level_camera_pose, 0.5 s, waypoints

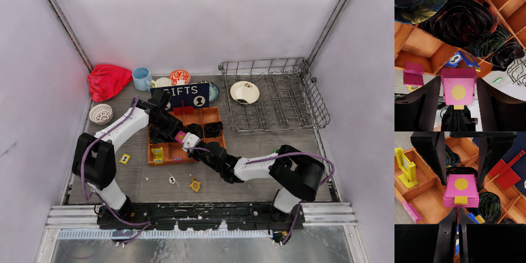R -52 848 429, -71 24 66, 58 -34 74, 0. L -100 854 473, 27 94 20, 59 -33 74, 47. Camera 978, -2 87 50, 100 2 0
R487712357429524566558466574000 L475714368527594520559467574047

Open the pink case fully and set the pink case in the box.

R485708357429523566558466574000 L475714368527594520559468574001
